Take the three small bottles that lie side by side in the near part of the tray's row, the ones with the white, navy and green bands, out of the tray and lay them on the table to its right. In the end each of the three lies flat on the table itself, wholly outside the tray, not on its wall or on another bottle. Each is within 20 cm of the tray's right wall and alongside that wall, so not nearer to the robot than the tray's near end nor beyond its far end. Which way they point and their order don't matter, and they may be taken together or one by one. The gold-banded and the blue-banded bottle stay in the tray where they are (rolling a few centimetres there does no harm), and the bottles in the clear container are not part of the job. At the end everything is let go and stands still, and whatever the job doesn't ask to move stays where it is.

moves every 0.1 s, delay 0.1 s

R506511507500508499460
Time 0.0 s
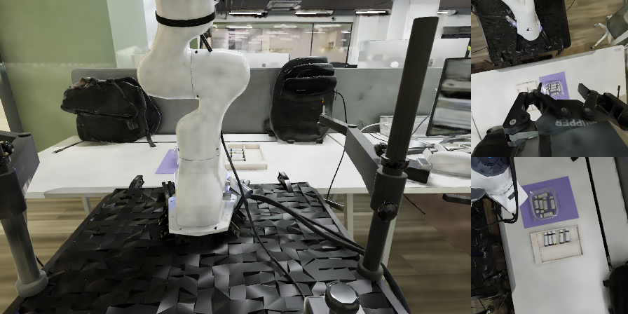C520 R455492501488597478402492519088e470426397

R513521514501515497460
R519532520501519497461
R522538524501520496476
R523540525501519496492
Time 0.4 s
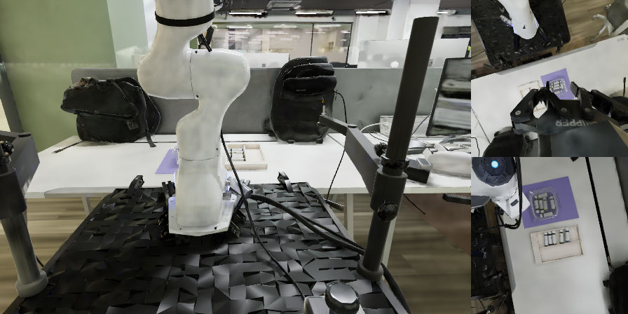C520 R458497505487597480405493530053e470426398

R518530520501514497500
R518529519501514496500
R520529521501515496500
R523533523501517496500
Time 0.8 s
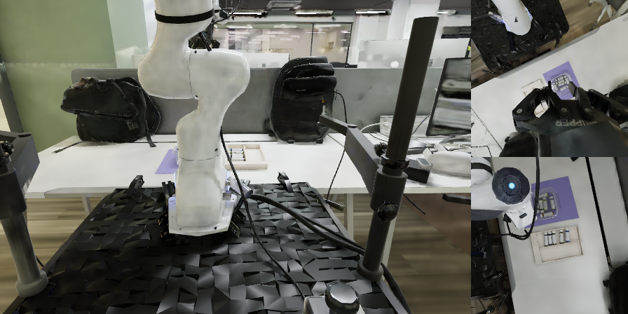C520 R463508511486597483410495544048e470425403

R520527518501513496500
R521530519501513496500
R521531520501514495500
R523535523501516495500
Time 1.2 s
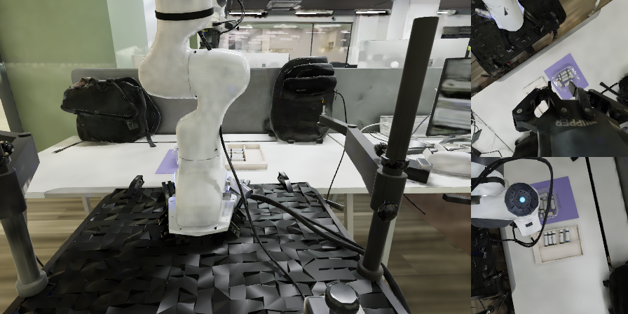C520 R468517516486598485417496555048e470425408

R520528518500513496500
R521530519500514496500
R522532520501515495500
R524536522501516495500
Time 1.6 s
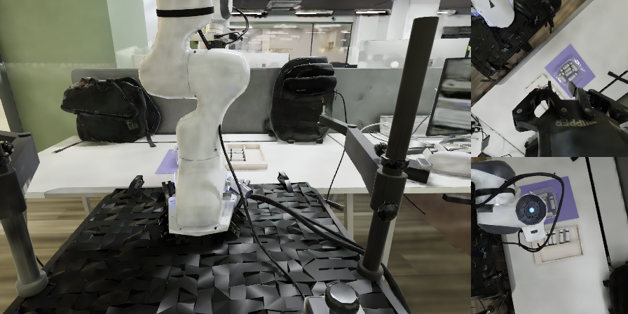C520 R473526521486598488425498566048e471425415

R520529517501513496500
R520531518500513496500
R521532519501515495500
R523536522501516495500
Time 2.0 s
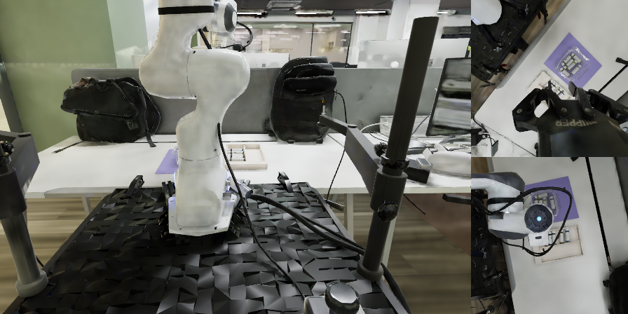C520 R478536526487599490435499576048e472425422

R519530517501513496500
R520532517500513496500
R521533519500515495500
R523537521501516495500
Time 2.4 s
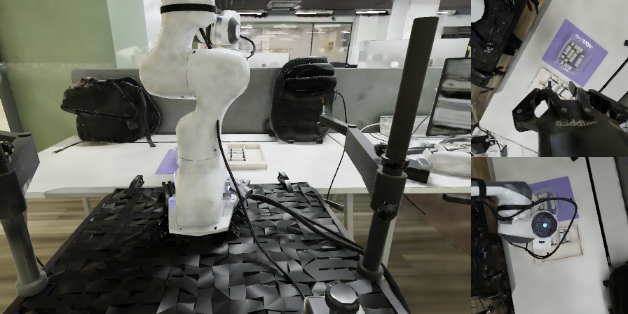C520 R482546531488599492445500584048e473427430

R519529518501513496500
R519532519501513496500
R520533520501514495500
R521537523501516495500
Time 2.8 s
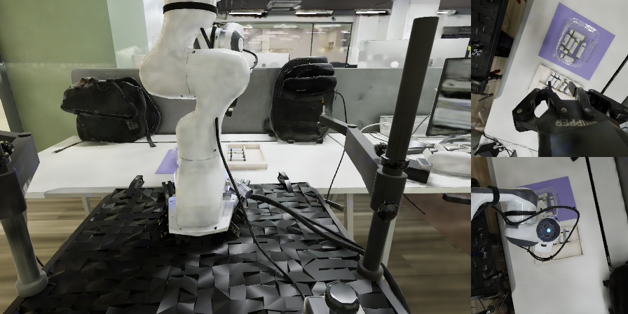C520 R487556535490599495457501590048e475429438

R518530520500513496500
R518532521500513496500
R519535522500514496500
R520539523501516495500
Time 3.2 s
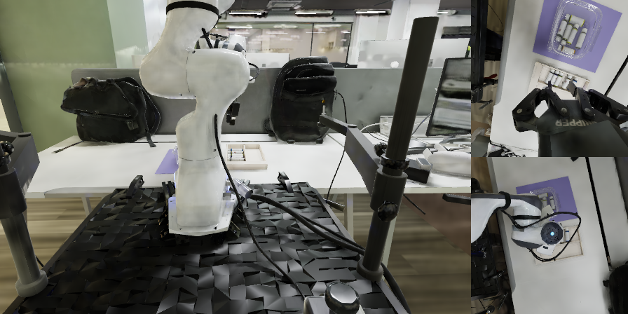C520 R491566539492600496470501595048e477432446

R516532520501513496500
R515535519501513496500
R513536518501513495500
R513536518501513495500
